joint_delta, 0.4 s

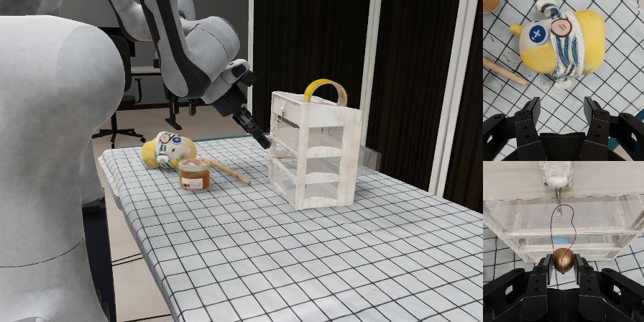R joints 52 14 -5 -130 -76 150 76, 446 143 143, 65 -5 -76, -11 -99 -3, 26. L joints 35 -13 2 -154 1 141 129, 323 491 164, 0 0 -100, -68 74 0, 53. Camera 93 -716 372, 32 90 -29, 94 -33 1

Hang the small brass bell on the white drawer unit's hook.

R498525498518491513510474 L500500500500500500500499
